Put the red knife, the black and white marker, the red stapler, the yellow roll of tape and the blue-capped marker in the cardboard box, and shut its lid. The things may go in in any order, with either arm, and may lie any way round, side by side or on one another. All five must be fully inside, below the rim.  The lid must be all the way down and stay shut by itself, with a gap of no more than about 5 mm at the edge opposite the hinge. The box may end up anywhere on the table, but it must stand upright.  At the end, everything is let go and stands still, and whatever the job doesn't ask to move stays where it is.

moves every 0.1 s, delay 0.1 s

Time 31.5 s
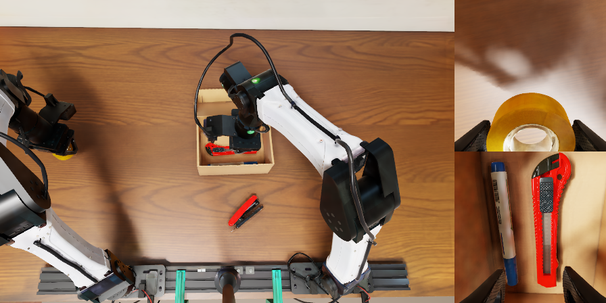C571 R512678317487599492498508600038 L401683315508600495596491474055

R514445506508527503500 L531445512507520502490
R527459502507528502500 L531455509506518502490
R538471501507528501500 L534459508507518502490
R548482498505528500500 L538462508507518501490
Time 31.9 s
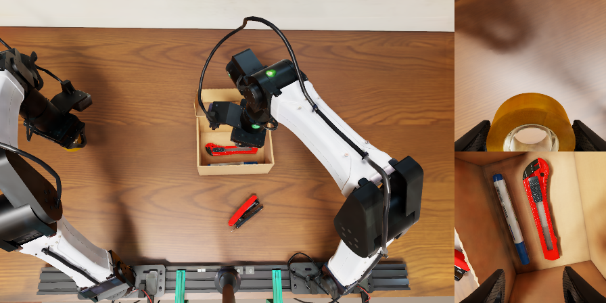C571 R515666316484599498520505598038 L413671316508599492589489455055

R549487498505527499500 L539464507507517501490
R548487498505526499506 L540470506507516501490
R547486499506525499506 L542474505507516500490
R547486500506525499500 L543477502506515500490
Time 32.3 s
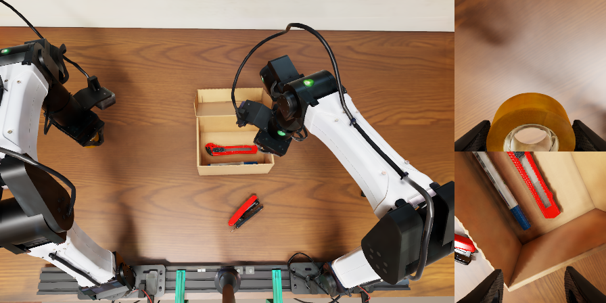C571 R530665313485599501545506589042 L426667317507599491580489441055

R548487499506525499500 L545481499504515499490
R548489499505525498500 L545484497503515499490
R548490499505525498500 L545486495502514498490
R548492499505524498500 L545487494502514498490
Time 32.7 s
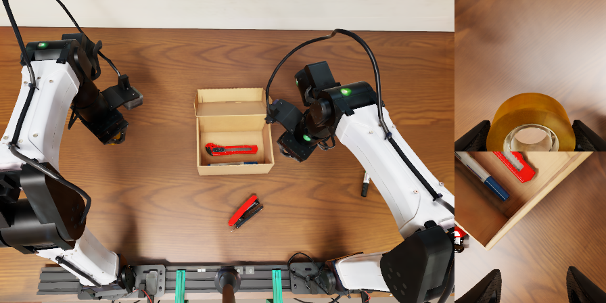C571 R544664311486599505565505576043 L439665318505599490569490428055

R548494499505524498500 L545487494502513497490
R548497498505524497500 L546487494502513497490
R548499498505524497500 L546487494502513497490
R548501497505524497500 L547487496502513496490
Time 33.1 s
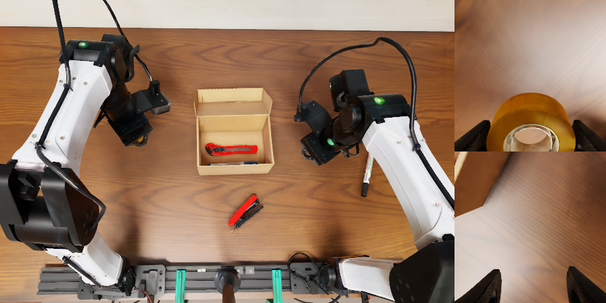C571 R558666309488599509582505557043 L453665317503599488557488418055

R548501497505524497500 L548486497502512496490
R547502496504524496500 L548487500502512495490
R547502496504524496500 L549489502501512495490
R547503495503524496500 L549491501500512495490
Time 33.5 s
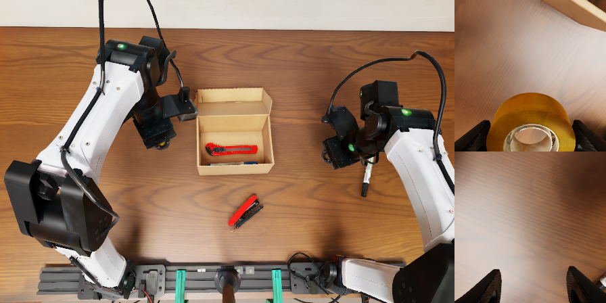C571 R571670307491599512593504536043 L467663315502599487544487411055

R548502495503524496500 L550491500500513495490
R548502495503524496500 L550490500500513495490
R548503495503524496500 L550491499500513495490
R547505494502523496500 L549491499500512494490
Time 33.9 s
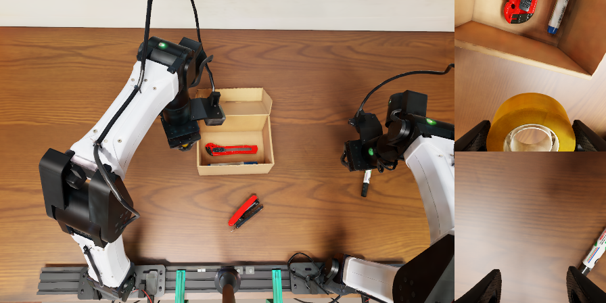C571 R585673306495599514599504512043 L481664315500599484530485406055

R543505494501521496500 L546491499500512494490
R534505495500517496500 L536491499500509495490
R528507495500515497500 L530495499500509495490
R525509495500515497500 L526498499500509495490
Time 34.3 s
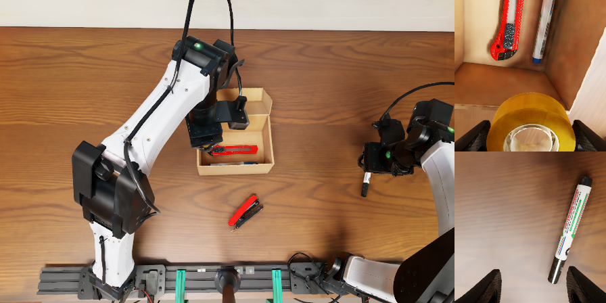C571 R596675305498599516600503493043 L493664314499598483520483403055

R523509495500514497500 L525499499500509495490
R520508495499513497500 L523498499500509495490
R518505496499511497500 L521496499500508495490
R516502497499509496500 L517494499501506495490
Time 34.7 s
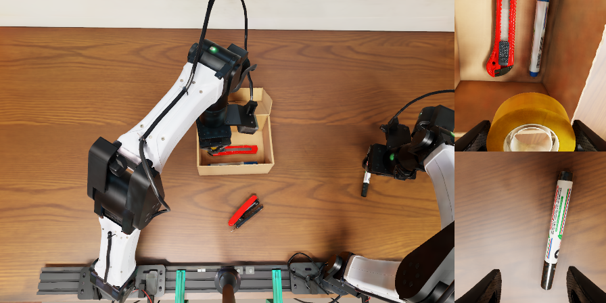C571 R600679304499599516598504482043 L497666314498598482513482403055

R514503497500508496500 L514496499501505495490
R512505498500508496500 L512497499500505495490
R511506497499509497500 L511500498500506495490
R511507497499509497500 L511503498500506495490
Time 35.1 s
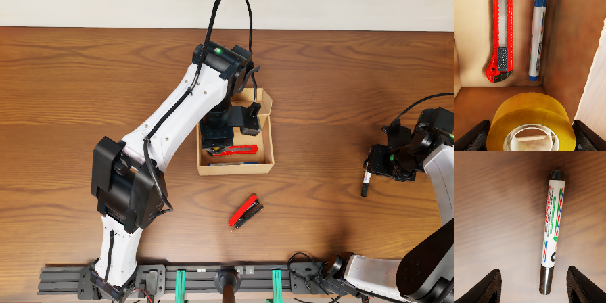C571 R601681304500599516597503477043 L499667314498598482510482402055

R511504497500508496500 L510503497499506496490
R511501497500506496500 L508501494498505497490
R511499497500505496500 L508499495498504497490
R511497498500504496500 L508499495498503497490
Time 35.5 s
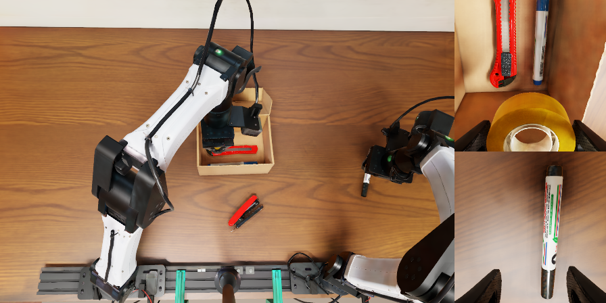C571 R601683303501599516596503473043 L499668315499598483507483402055

R510497498500503496500 L508499495498503497490
R511497498500503496500 L508498495499503496490
R509497499500503497500 L507497496499502497490
R506497500 L505497497
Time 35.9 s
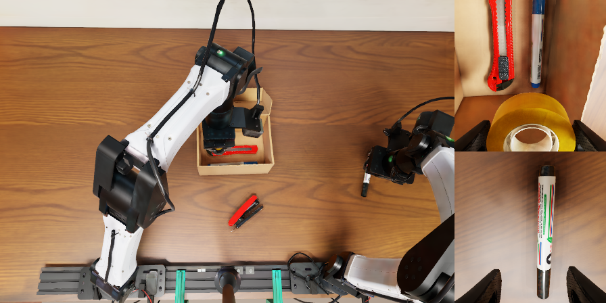C571 R603683303503599515596502471043 L500668314500598482505482402055

R503497501 L502498499
R502497502 L501498500
R501497502 L501498501
R501497502 L500498501
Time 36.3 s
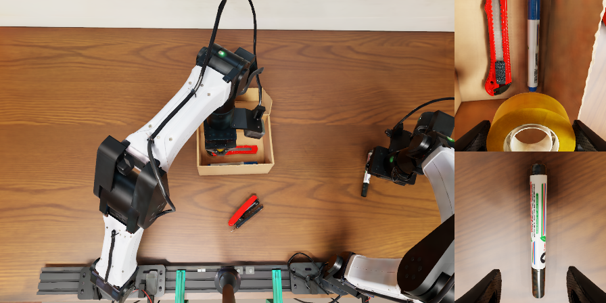C571 R604683302504599515595500470043 L501668313501598481504481402055

R501497502 L500498501
R501497502 L500498501
R501497502 L500498501
R500497502 L500498501
R500497503 L500498501
R500497502 L500498501
R500497502 L500498501
R500497502 L500498501
R501497502
R501498502 L500498501
R500499501 L500498501
R500499501
hold
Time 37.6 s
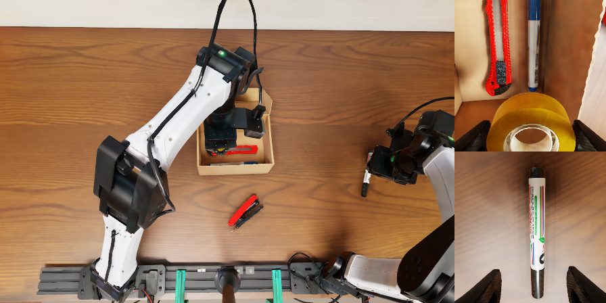C571 R604682303505599515595500470043 L502668314501598481504481402055

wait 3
R500512497 L500510501499500501490
R501523495500502500500 L499520501497500502490
R499536492498502501500 L498532500497500503490
R495548484494502503500 L497544498496500503490
R495546484493502504500 L494553493494500504490
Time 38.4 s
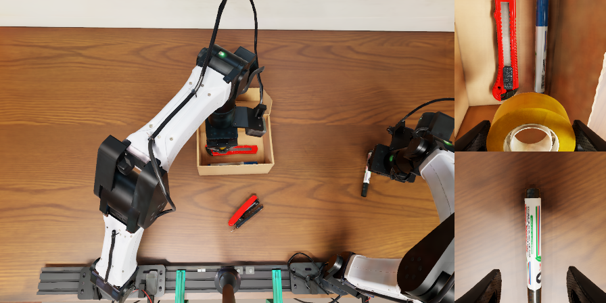C571 R606685306508597522595499469043 L503671316503599484504484401055

R494541483492502505500 L493554491494500505490
R494528485494502504500 L493547491494500504490
R494521486494501503500 L493540490494500504490
R493518485494501503500 L493533491495500504490
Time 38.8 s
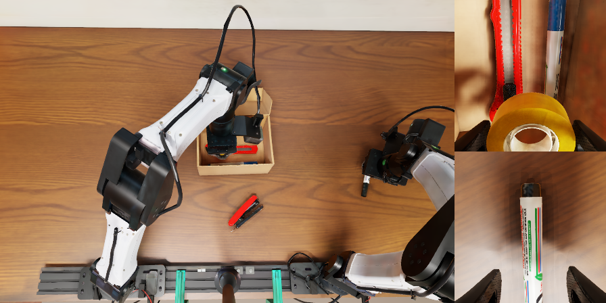C571 R606692306508598520595499469043 L503683316502598483504483402055

R493517486494501503500 L493529491495500504490
R493517486494501503500 L493524491495500504490
R494517486494501503500 L493520491495500504490
R495514489495501503500 L494518491495500503490
